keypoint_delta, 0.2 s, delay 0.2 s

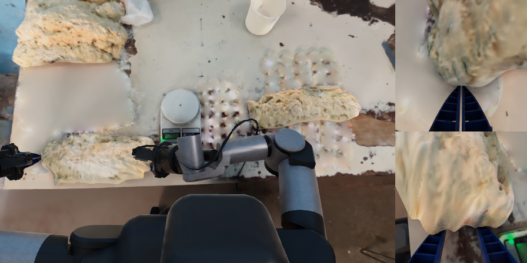R -159 882 95, -55 83 9, 17 1 98, 45. L -591 888 101, 34 90 27, 27 18 -95, 3. Camera 906, 1 97 22, 100 -1 0

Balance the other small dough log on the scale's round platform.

R522476498500500496502500505 L488473494498499504500500496
